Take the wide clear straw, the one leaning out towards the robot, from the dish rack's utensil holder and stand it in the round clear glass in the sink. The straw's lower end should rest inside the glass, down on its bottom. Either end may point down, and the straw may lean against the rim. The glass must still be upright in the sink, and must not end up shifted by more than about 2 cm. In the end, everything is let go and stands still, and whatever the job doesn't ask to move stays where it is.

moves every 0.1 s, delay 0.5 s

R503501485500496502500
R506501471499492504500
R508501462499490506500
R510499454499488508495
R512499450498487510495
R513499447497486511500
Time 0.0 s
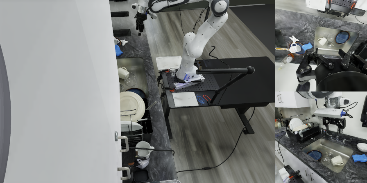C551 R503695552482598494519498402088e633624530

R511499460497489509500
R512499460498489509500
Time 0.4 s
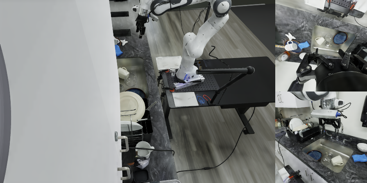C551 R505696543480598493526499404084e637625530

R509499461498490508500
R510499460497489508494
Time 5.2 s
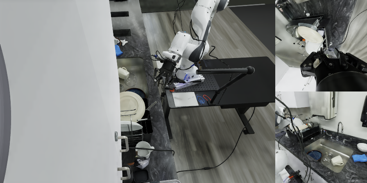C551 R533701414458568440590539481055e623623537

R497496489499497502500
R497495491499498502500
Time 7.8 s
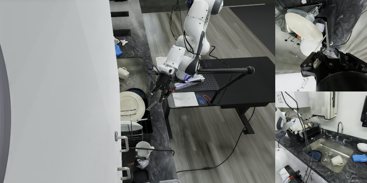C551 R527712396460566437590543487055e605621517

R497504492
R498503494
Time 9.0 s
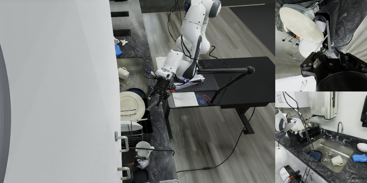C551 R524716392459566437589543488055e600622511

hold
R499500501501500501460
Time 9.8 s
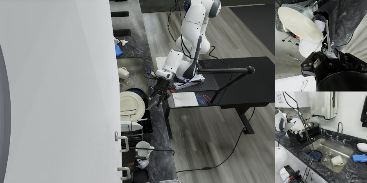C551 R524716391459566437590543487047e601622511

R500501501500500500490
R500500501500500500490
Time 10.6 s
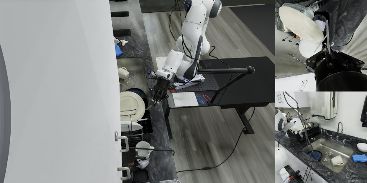C551 R524716391459566437589543487010e601622510

hold
hold
hold
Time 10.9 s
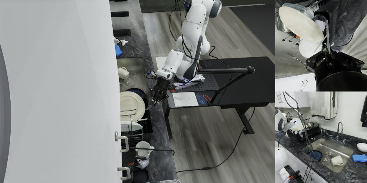C551 R524716391459566437589543487010e601622510

R501490502495505496490
R503480504489510493490
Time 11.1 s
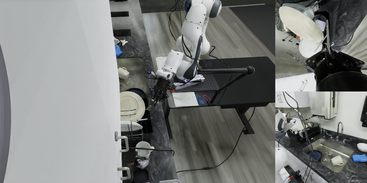C551 R524716391459566437589544487010e601622510

R505470505487511492490
R509463507487510491490
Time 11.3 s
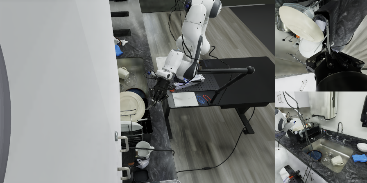C551 R524716391459566437589544488010e601622510

R511460509488508491490
R513459511490507492490
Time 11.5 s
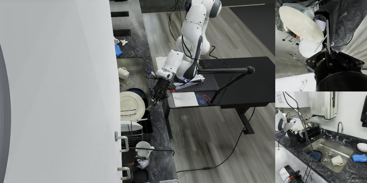C551 R524715391459566437589543487010e601622510

R515461512492505492490
R516463513494503492490
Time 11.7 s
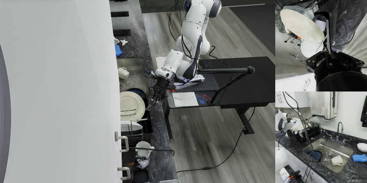C551 R523714391458564436590540481010e601622511

R516462514496501492490
R516460515497500492490
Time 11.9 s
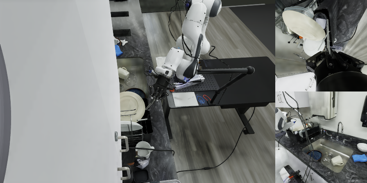C551 R522709391457561434590536474010e602621513

R515453522498499492490
R514445528498498492490
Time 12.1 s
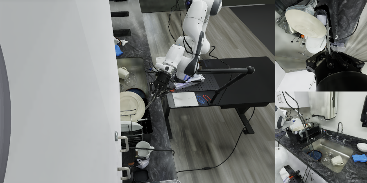C551 R522703392456559432590532469010e604621516

R509457539501497492490
R506471547505496493490
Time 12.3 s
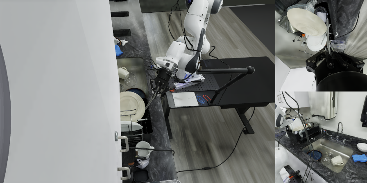C551 R523697392456557431590529467010e606621520

R503486553508495495490
R505495542507495497490
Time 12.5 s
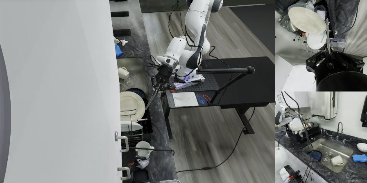C551 R525692394458557430591526467010e608620525

R505501543508495498490
R505505544509495498490
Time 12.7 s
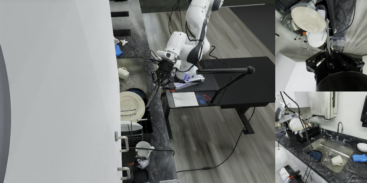C551 R525685397460558429591523467010e611621531

R503507550510494498490
R504504542508495499490
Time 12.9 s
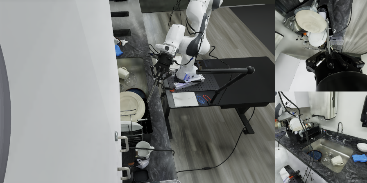C551 R525681402462560430592520467010e613621537

R504506543508494499490
R504509543509494498490
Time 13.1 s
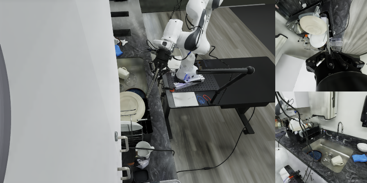C551 R524679409464563431593519469010e615623542

R501512548510494498490
R502509539508494499490
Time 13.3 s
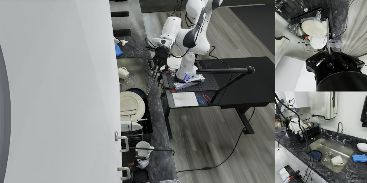C551 R523680415466567434594519471010e617624546

R500512538508494499490
R500516537508494498490
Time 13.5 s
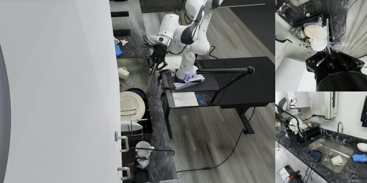C551 R522680420468569435594519472010e619625549

R497520541509494498490
R499516533507495499490
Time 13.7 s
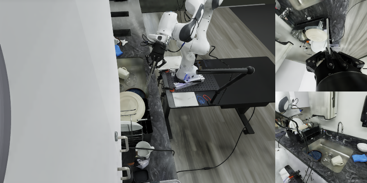C551 R521682427470573438595518475010e621626552

R498518532507494499490
R497522531507494499490
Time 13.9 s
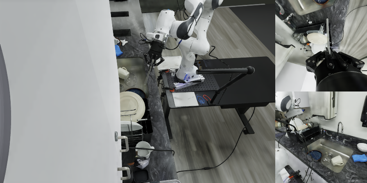C551 R519683433471575441596518477010e622627554

R494526534508494498490
R496521528507495498490
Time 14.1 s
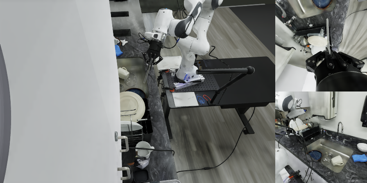C551 R518686439473578443596518479010e622627555

R494523527507494498490
R492525527508494498490
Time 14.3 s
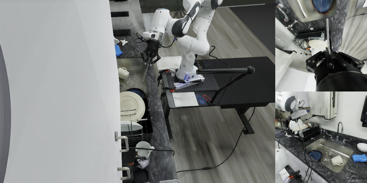C551 R516689444475580446597517481010e623628555

R489529530509494498490
R491524524507495499490
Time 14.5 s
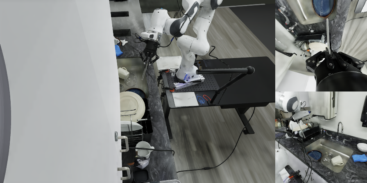C551 R514692448476582448597517483010e623628556

R490524524508495498490
R490525525508494498490
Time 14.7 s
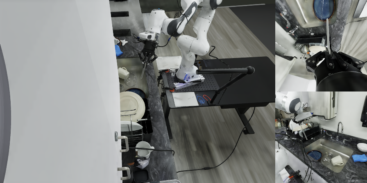C551 R513696453478584450597516484010e622628556

R488528529509494498490
R489521524507494498490
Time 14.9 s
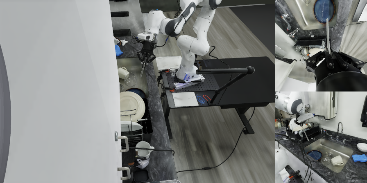C551 R511699457479586453598516486010e621628555

R488521524507494498490
R487522525508494497490
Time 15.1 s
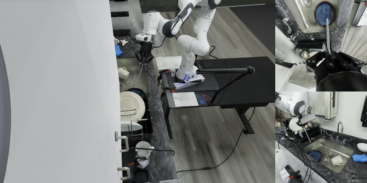C551 R509703461480587455598516487010e621627554

R484525529509494497490
R486519523508495498490
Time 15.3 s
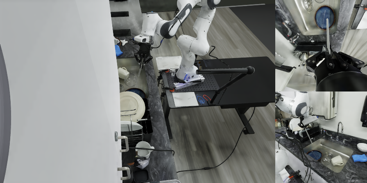C551 R507706464481588457598515489010e619626553

R485520524508495498490
R485521525508494497490
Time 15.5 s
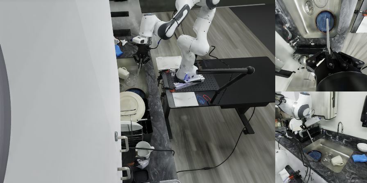C551 R505711469483590460598515491010e618626552

R483523528508494497490
R486519523507495497490
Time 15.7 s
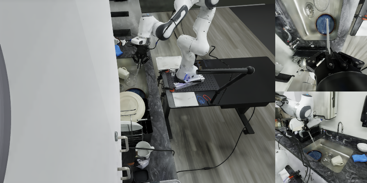C551 R503716474485592463599514493010e616625550

R487517520507495497490
R489514516506495498490
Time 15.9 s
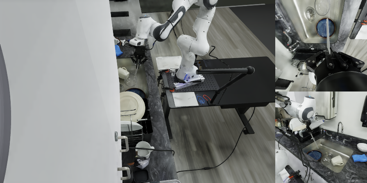C551 R501720478486593466599513495010e614624548

R490512514506495498490
R491510512505495498490
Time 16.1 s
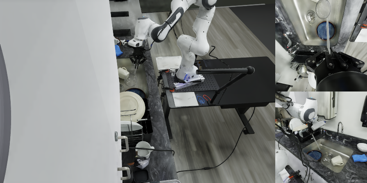C551 R499723482487594469599512496010e611624546

R492507510504496498490
R493505507503496498490
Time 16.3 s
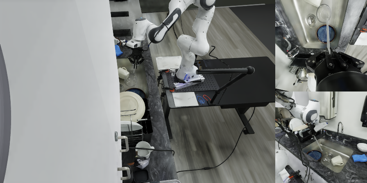C551 R497727486489595472599511498010e609623544

R495504505502496498490
R496503504502496499490
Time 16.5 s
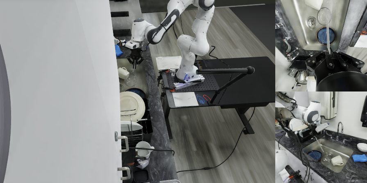C551 R496729488489596474599511499010e607623542

R497502503501496498490
R497502502501497499490
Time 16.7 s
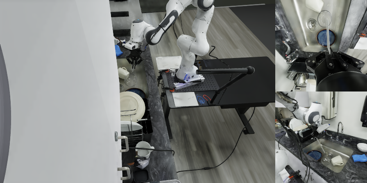C551 R494732491490597477599510500010e605622540

R497501500501497499490
R498499498500497499490
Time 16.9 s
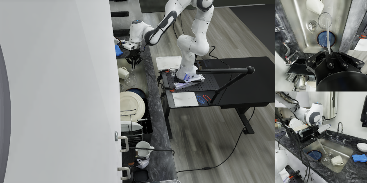C551 R493733493491597478600510501010e604622539

R498497496500497499490
R499496496
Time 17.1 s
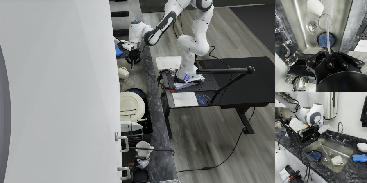C551 R492734494491597479600509501010e603622538

R500496495
R500496495499497499490
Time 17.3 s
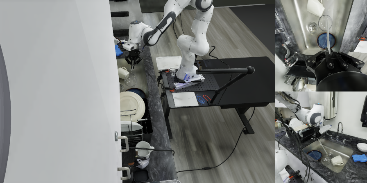C551 R492735495491598480600509502010e602622537

R501496495
R501497495
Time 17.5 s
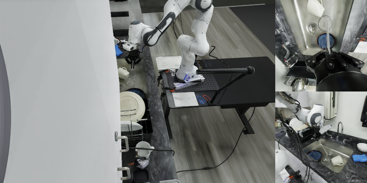C551 R492736496492598481600509502010e602622537

R501498495
R501500495
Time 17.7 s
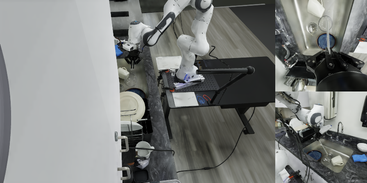C551 R491736496492598481600509502010e602622536

R501500496
R501501498
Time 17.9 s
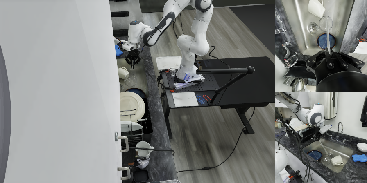C551 R491735496492598481600509503010e602622536

hold
hold
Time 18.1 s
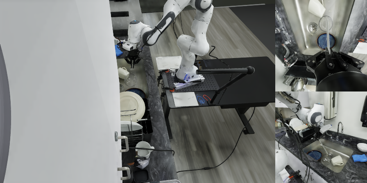C551 R491735496492598481600509504010e601622536

hold
hold
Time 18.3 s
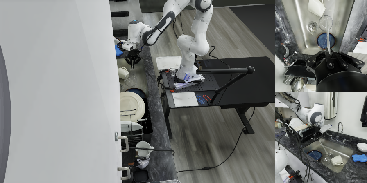C551 R491735495493598480600508505010e601622536

R497514501498500500490
R494529501496500500490
